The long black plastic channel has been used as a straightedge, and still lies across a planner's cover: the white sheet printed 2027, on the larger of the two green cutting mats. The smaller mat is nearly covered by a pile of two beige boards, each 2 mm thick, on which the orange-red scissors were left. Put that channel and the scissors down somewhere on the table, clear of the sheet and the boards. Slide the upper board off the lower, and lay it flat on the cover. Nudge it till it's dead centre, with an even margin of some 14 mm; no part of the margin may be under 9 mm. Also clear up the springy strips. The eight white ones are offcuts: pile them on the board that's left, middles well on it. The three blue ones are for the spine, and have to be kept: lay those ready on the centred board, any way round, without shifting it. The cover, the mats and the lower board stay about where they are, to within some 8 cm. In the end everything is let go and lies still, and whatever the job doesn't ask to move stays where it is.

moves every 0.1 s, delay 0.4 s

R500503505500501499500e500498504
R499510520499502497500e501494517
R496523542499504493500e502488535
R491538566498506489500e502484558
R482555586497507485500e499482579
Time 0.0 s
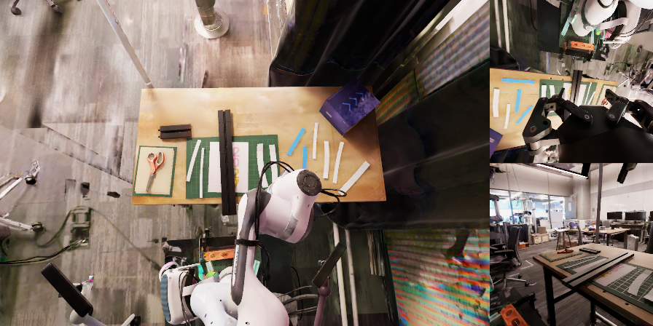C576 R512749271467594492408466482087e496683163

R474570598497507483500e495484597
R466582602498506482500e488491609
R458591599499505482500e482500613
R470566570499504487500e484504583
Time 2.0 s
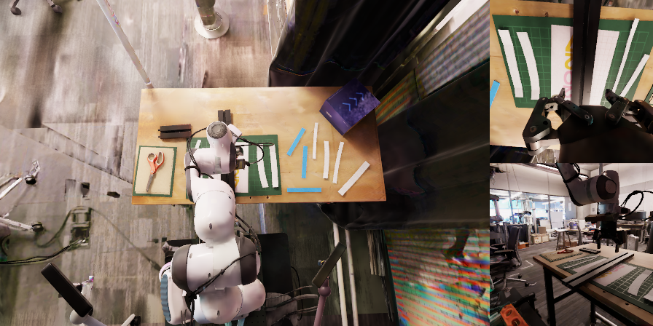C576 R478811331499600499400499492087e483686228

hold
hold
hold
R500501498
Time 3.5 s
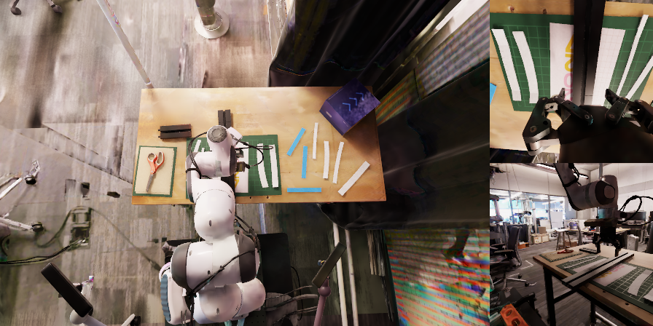C576 R479817330500600500400500492087e482687230

R498516504499497501500
R498516504499497501500
R498516505500497501500
R497513505500497502500
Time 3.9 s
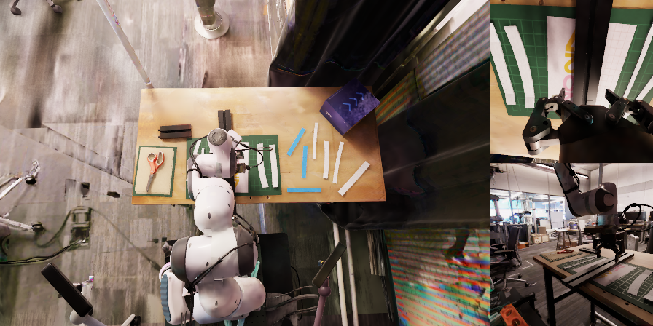C576 R479822330501600501400501491087e481688233

R497512505500497502500
R497511504499498502500
R497510504
R497510504
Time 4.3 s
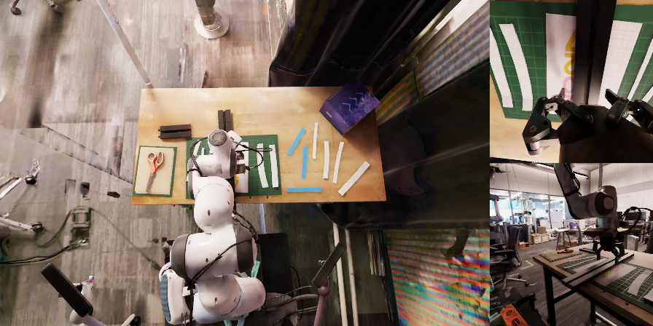C576 R479825330501600500400501491087e481689235

R497508505
R497507505
R497507505500498502500
R497506505500498502500
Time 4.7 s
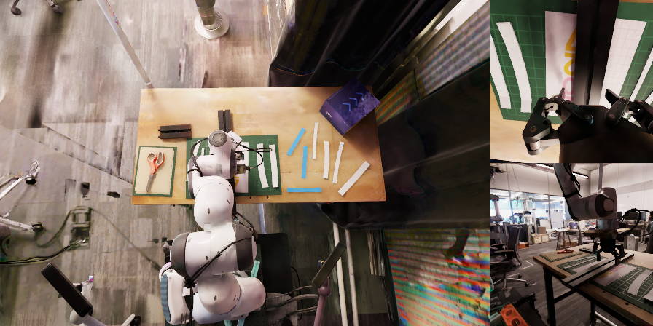C576 R479827330502600500400502491087e480690236

R497506505
R498504504
R499502504
R500500504
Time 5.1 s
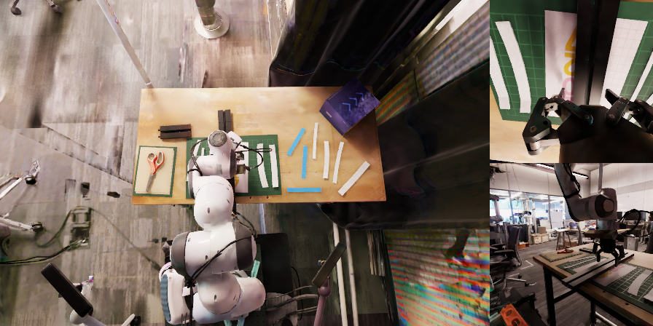C576 R479828330501600500400502490087e480690236

R500499502
hold
hold
hold
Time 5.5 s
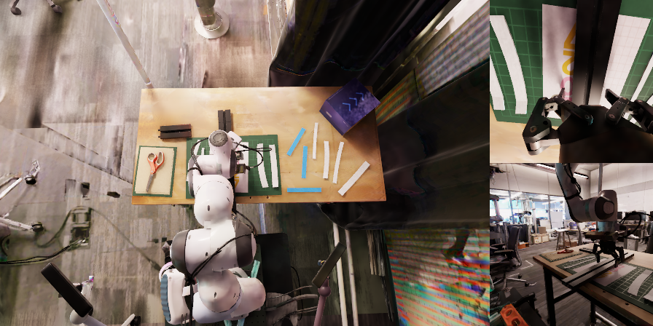C576 R479829331500600500401500489087e480691238

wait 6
R500500498500500500460
R500500498500500500460
R500500498500500500460
R500500498500500500460
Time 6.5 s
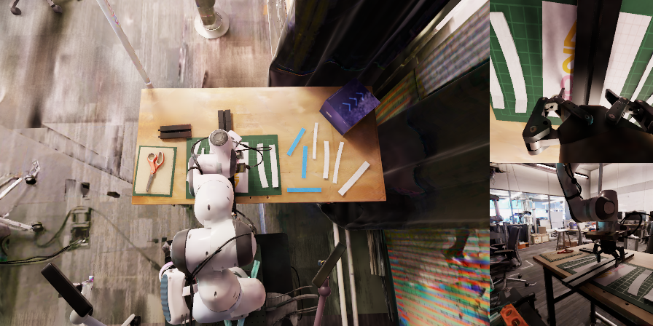C576 R479829331500600500401500489087e480691238

R501500498500500500460
R501500498500500500460
R501486499500500500460
R500471499
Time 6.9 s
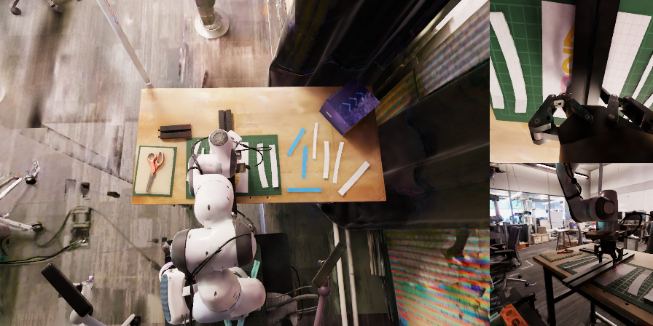C576 R478829331500600500401500489065e480691238

R496460509500493500490
R492452520500486500490
R488461532500480499490
R486474540500476499490
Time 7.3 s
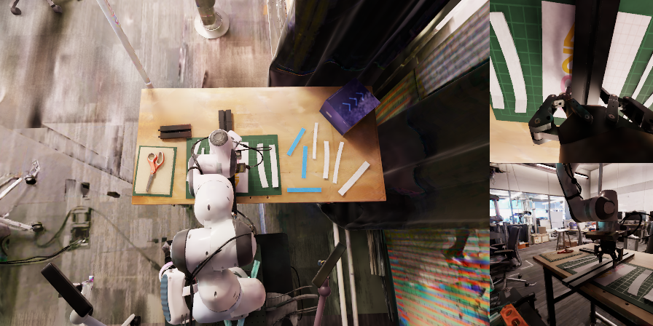C576 R478828331500600500401500489064e480691238

R485488544500474499490
R486497547500473498490
R487502550499473498490
R487503551499473498490
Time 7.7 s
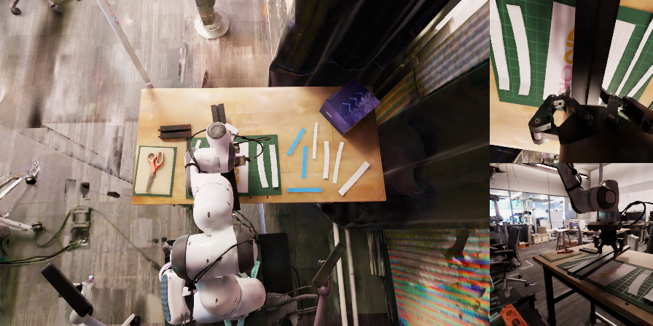C576 R475818336499600500403499476064e481690235

R488502553499473498490
R488501553500473498490
R488500553500473498490
R487500553500473498490
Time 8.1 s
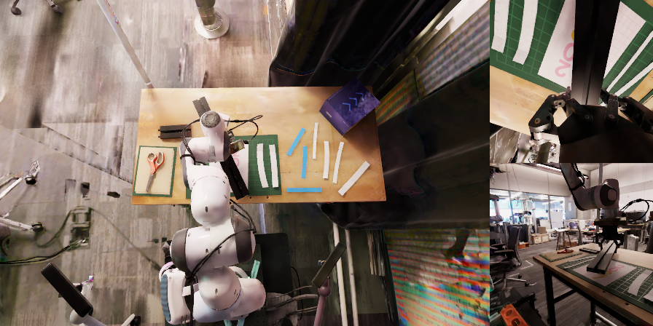C576 R469815348498600500414498448064e480694241

R487500553500473498490
R487500553500473498490
R488500554500473497490
R488501554501473497490
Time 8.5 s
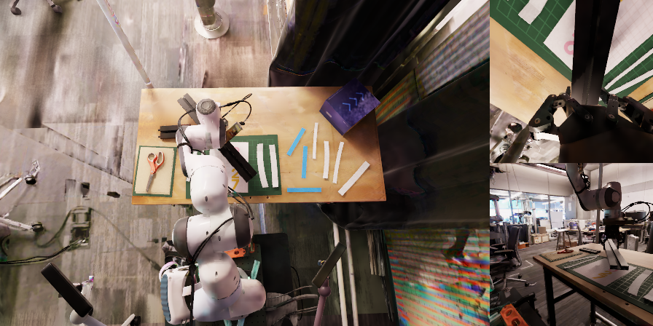C576 R465815358498600500429498430064e479701249

R487501555501473498490
R487502554501473498490
R488511553501475498490
R490519549501478498490
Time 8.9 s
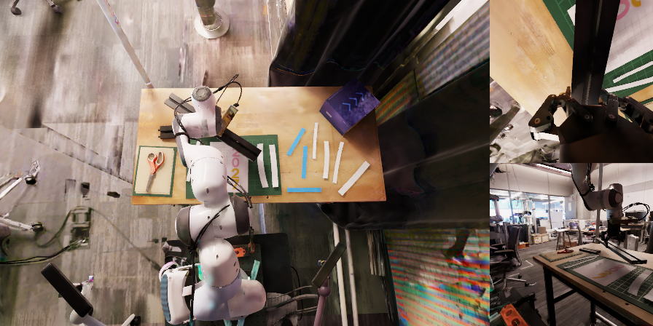C576 R459814370498600499451498413064e478710257

R494521540501484498490
R498525529501490498490
R501524520502495498490
R502521514502497498490
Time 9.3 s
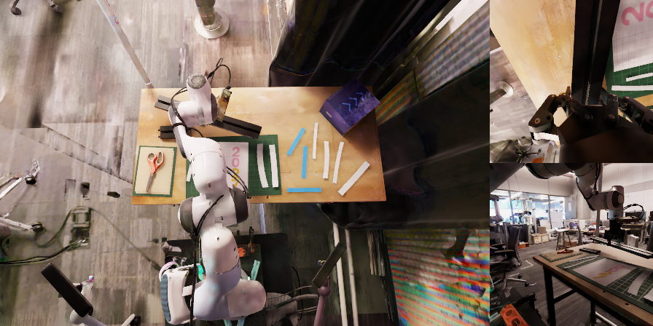C576 R454815382498600499476498403064e477723265

R503514510502498498490
R502510508502499498490
R502508507502499498490
R502506507502499498490
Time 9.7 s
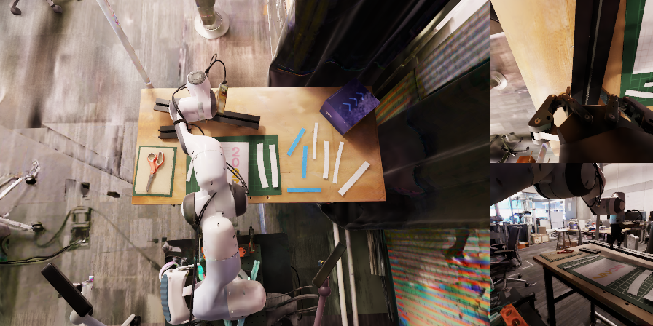C576 R452823388498600498486498401064e475738270

R502507506503499498490
R503507506503499498490
R503508504503499498490
R503510501502499498490
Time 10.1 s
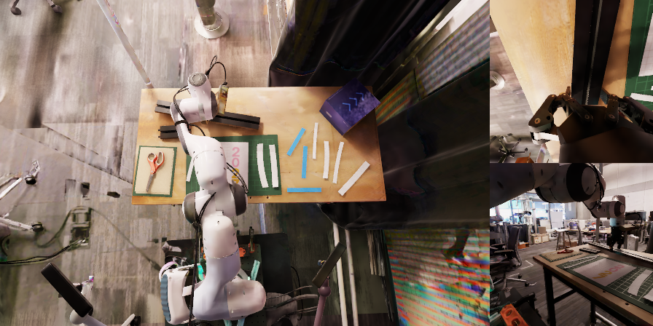C576 R452826388498600497487497401064e475741271

R504508500
R504505500
R503502501
R503501501
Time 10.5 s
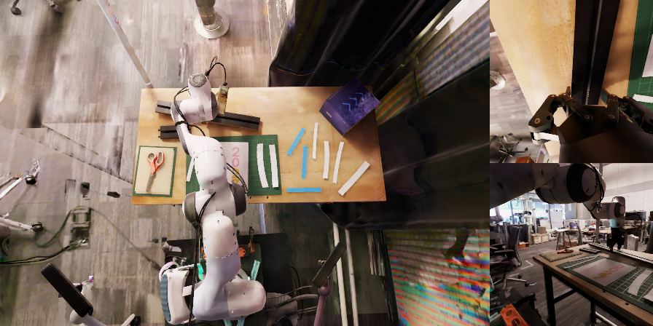C576 R452828389498600498487498401064e475742271

R503501501
R503500501
R503500500
R502499499
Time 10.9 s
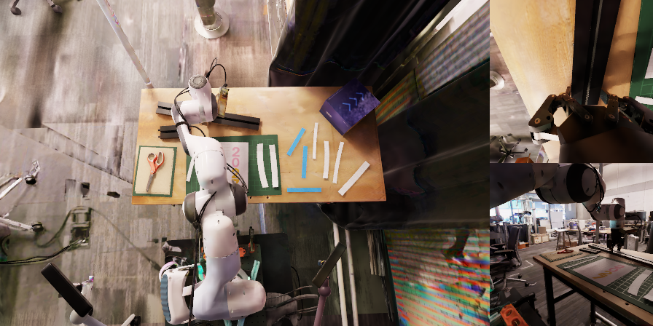C576 R453830388498600498487498401064e475742271

R502499498
R501499498
hold
hold
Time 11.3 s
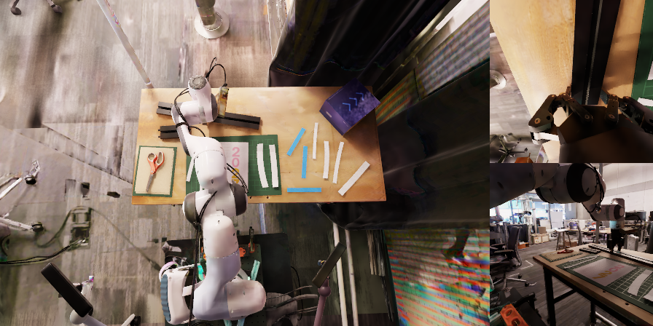C576 R453830389499600500488499401064e475741271

hold
hold
R500499501500501500523
R500499501500501500523
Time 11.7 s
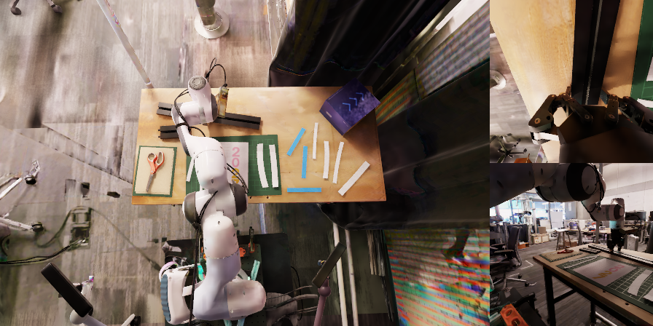C576 R453830389500600499488499401064e476740271

R500499501500501500523
R500499501500501500516
R500487500500501500508
R500473499
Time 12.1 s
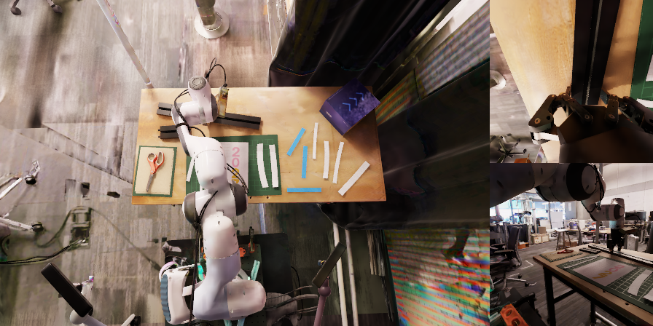C576 R453830389500600499488499401068e476740271

R490465488500508500468
R481462476499514500468
R472473463498519500471
R467485456497521500481
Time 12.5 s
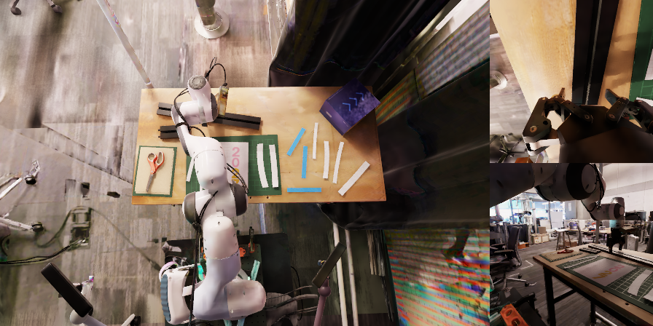C576 R453828389500600500488500401087e475738271

R474495462498517499491
R477500462499518499500
R479501463500520500500
R485501470500517500500
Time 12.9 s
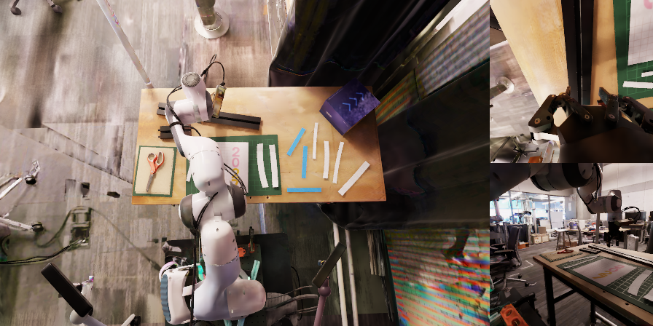C576 R446817384499600501472501404056e474728267

R482499467500518500500
R478497466500520500500
R481497472500517501500
R478497470500518501500
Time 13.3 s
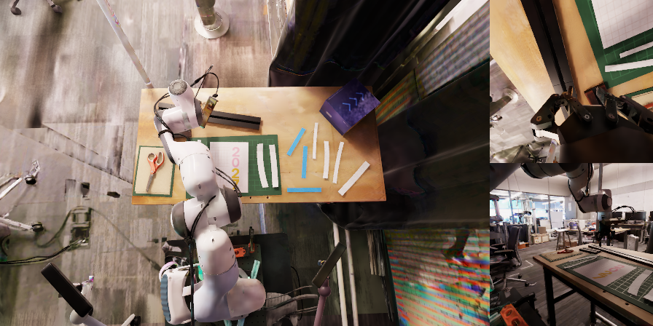C576 R439817375500600500458500409056e471720262

R476497468501520501500
R481498474501517501500
R478497471501518501500
R475496469501520501500
